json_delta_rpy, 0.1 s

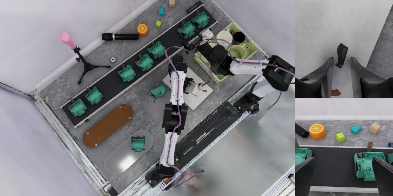R 439 -202 196, 100 1 -4, 1 -100 1, 82. L 278 -45 24, -44 -18 -88, -38 93 0, 22. Camera 138 300 1402, 15 -12 -98, -62 -78 0

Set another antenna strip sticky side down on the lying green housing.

{"left": {"position": {"x": -0.2, "y": 0.7, "z": -3.8}, "rotation": {"roll": 0.8, "pitch": 0.1, "yaw": -0.3}}}
